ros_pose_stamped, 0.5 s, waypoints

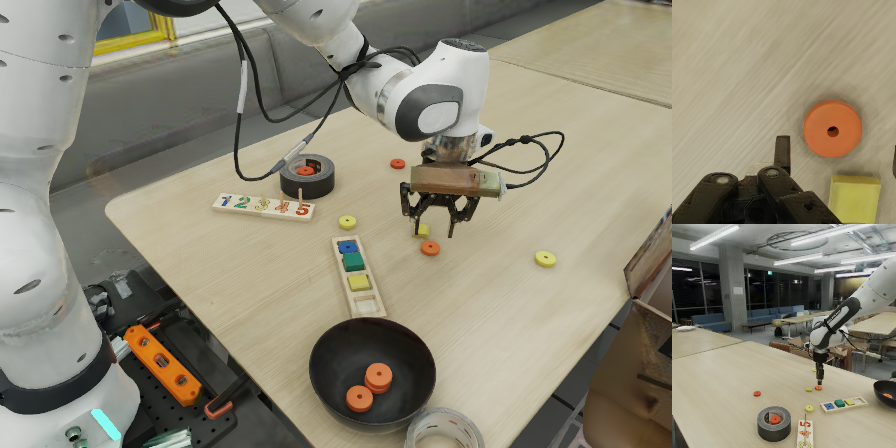R 615 -124 50, 0 -1 -100, -63 77 0, 55. Camera 3 -516 602, 54 58 -61, 74 -68 0
pose: {position: {x: 0.6149, y: -0.1242, z: 0.0501}, orientation: {x: 0.336, y: -0.942, z: 0.003, w: 0.004}}
gripper: {position: 0.0551}

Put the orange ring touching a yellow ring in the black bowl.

pose: {position: {x: 0.6161, y: -0.1240, z: 0.0146}, orientation: {x: 0.336, y: -0.942, z: 0.002, w: 0.003}}
gripper: {position: 0.0550}
